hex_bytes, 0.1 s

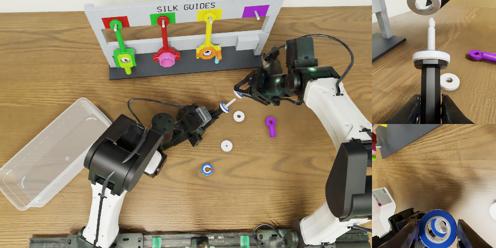R 156 773 358, -64 73 24, 72 68 -13, 33. L 79 847 309, 85 20 49, 50 2 -86, 15. Camera 904, 0 95 32, 100 0 0

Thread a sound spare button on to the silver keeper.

8008008008077F77FDFFF800800800800800800FFF
